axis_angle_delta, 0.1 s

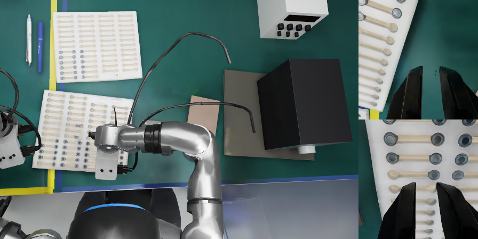R 215 33 44, -1 0 -100, 10 100 0, 17. L 247 258 75, -1 0 -100, -23 97 0, 13. Camera 143 -6 846, 17 -18 -97, -4 -98 17

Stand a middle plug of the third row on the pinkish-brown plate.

right position: -0.9 2.8 0.2; rotation: 0.20 0.00 -0.98 1.2; gripper: 1.7
left position: 0.0 0.0 0.0; rotation: -0.62 0.61 0.50 0.1; gripper: 1.4
